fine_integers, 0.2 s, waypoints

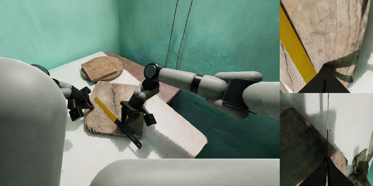R 364 126 51, -46 50 -73, -50 54 68, 1. L 459 278 42, 13 -44 -89, -24 85 -46, 0. Base. Camera 63 60 546, 69 0 -72, 0 -100 0
36395,12591,5075,9892,-25190,-9885,139,45897,27808,4190,-4108,29533,-7210,0,0,0,0

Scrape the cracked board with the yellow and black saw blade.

36261,12445,4779,9155,-25586,-9914,0,45781,27826,3794,-4185,29573,-7114,0,0,0,2
